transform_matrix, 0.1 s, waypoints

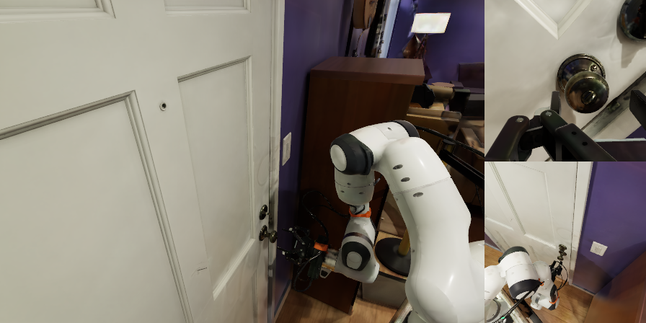R 509 -35 -177, 93 37 -1, 27 -68 68, 70. Camera 24 517 609, 68 -53 -50, -63 -78 -4
matrix: -0.244 0.274 0.930 0.509 0.635 -0.680 0.367 -0.035 0.733 0.680 -0.008 -0.177; gripper: 0.070

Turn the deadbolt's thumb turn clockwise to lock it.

matrix: -0.256 0.264 0.930 0.509 0.659 -0.656 0.368 -0.035 0.707 0.707 -0.006 -0.107; gripper: 0.062
